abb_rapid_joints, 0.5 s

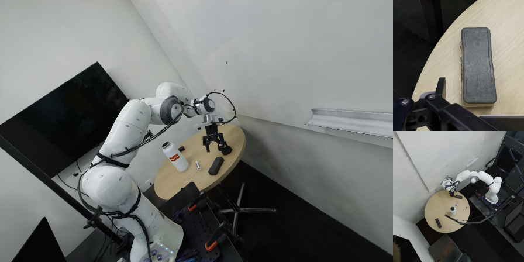R joints 27 66 23 -66 -14 89 15, 405 387 83, -54 -36 -76, -56 83 0, 87. Camera 246 -612 647, 13 92 -36, 78 -32 -53
MoveAbsJ [26.5,66.1,23.3,-66.2,-14.2,88.6,14.6], vmax, fine, tool0;
g_MoveTo 86.8;

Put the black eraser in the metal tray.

MoveAbsJ [25.0,63.6,22.9,-77.1,-14.3,97.0,15.5], vmax, fine, tool0;
g_MoveTo 70.2;
